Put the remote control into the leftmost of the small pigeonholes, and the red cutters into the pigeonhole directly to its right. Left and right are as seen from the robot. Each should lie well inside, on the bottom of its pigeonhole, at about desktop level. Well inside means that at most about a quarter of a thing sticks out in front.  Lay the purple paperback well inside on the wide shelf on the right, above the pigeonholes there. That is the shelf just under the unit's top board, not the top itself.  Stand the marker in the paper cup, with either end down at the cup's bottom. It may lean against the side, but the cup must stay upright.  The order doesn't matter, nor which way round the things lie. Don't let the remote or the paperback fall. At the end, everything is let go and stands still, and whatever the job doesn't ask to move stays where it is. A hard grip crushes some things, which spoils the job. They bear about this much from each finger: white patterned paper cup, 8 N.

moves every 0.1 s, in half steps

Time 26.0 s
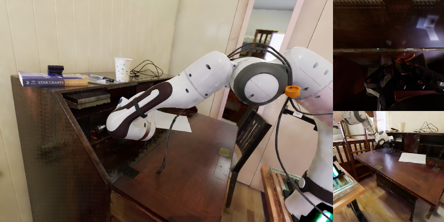C519 R433599426434567534454499411024e561507365

R596384449499492494540
R593366429499486487540
R576394429497484487540
R569390417495482485540
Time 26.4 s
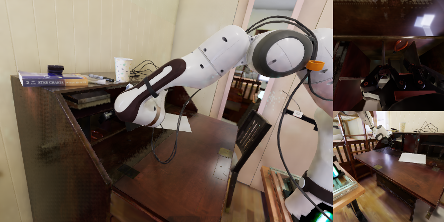C519 R441581423433567533456499410052e569487363

R565388415494478480540
R562374412495476478532
R559360407492476480522
R554356408493484488512
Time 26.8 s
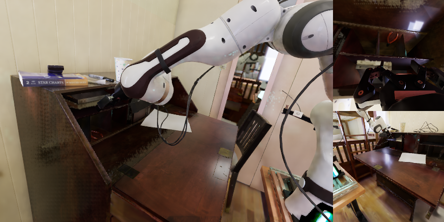C519 R442561414435571526466502406087e577474355

R549360413495488495500
R533372419501498506500
R517384428506506518500
R502410439508514529500
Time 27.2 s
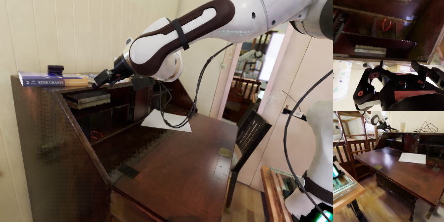C519 R442539406432568526467504406088e585465348

R489430452512518536500
R482448465516522539500
R474456478517524541500
R464456485519526543500
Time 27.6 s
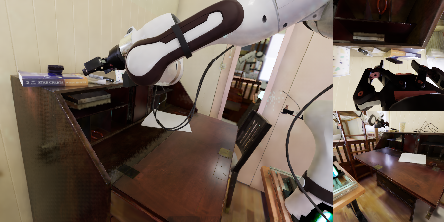C519 R437525400422549539457503410088e584468337

R453452489518526545500
R434460499516520537500
R422472508512516527500
R419484520510512519500
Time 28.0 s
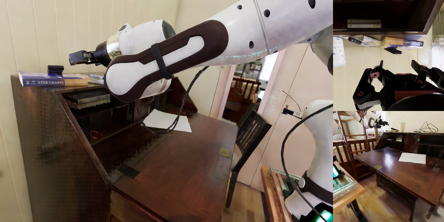C519 R428517397419532548449501414088e577480326

R430494529505510514500
R440502529502508509500
R450506531499506506500
R461508536497506503500
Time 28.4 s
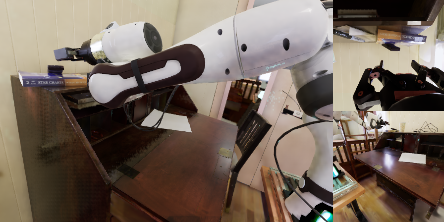C519 R419516396418527551448502415088e570492324

R470508540496506501500
R476508540496506501500
R481508539494504501500
R485508540493504503500
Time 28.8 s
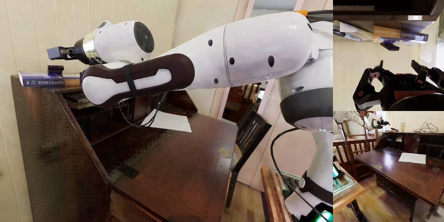C519 R414516397418527551448503415088e568497325

R487508540493504503500
R488508540493506503500
R495508540494506501500
R500508537494506501500
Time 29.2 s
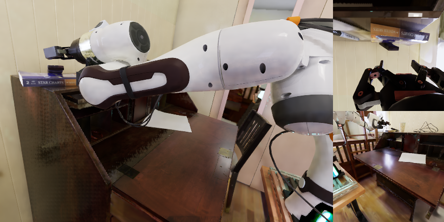C519 R412516397418526551448503415088e566500327

R505508538494506501500
R507506539494506501500
R509506539492506500500
R509506541491506502500
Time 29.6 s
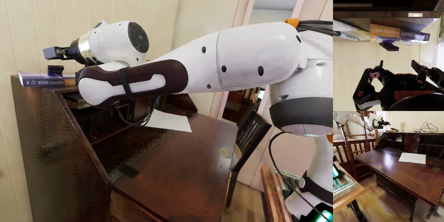C519 R411516398418527551447503415088e566500327

R508504535494504501500
R505504522
R503504507
R501504494
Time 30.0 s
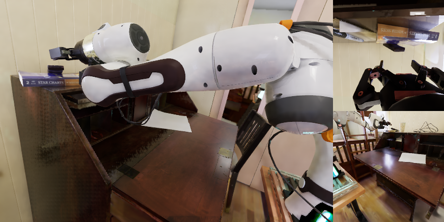C519 R412517403419527553446501416088e565500329

R500500490
R502498492
R503496497
R504496501
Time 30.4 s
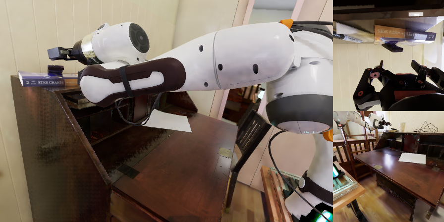C519 R412517402419528552446500416088e565500329

R505496503
R505500503
R505502503
R505504503
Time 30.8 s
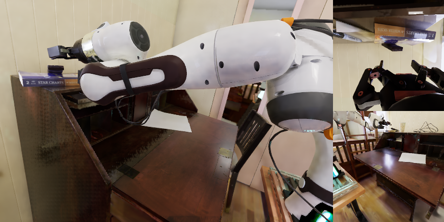C519 R412516402419528551447500416088e565499329

R503504503
R504504501
hold
hold
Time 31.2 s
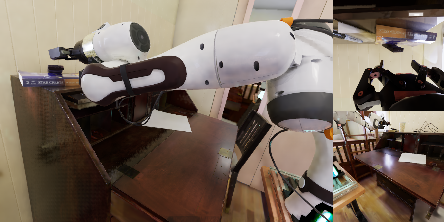C519 R412517402419528552446501416088e565500329

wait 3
R486514509
R468530521
R451546534500498502500
R436556545501496502500
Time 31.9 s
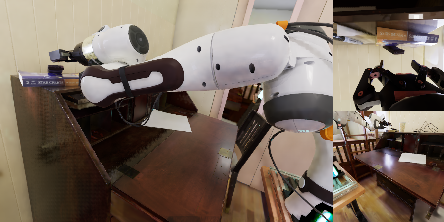C519 R411520404419529551447500415088e564502332

R430556545
R429552539
R428546528
R428544518
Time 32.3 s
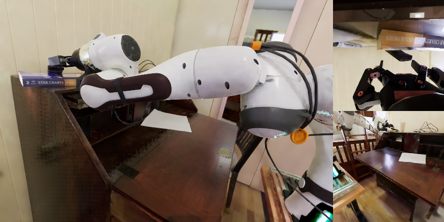C519 R404524412419528551447500415088e560510342

R441538505
R456536494
R468536486
R477532484
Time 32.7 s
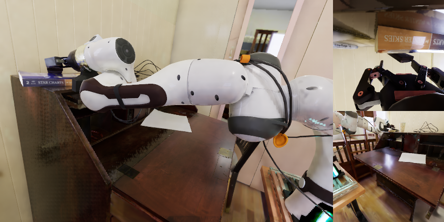C519 R400525413418527551447500415088e559516348

R480528487
R484526490
R486520491
R487512487
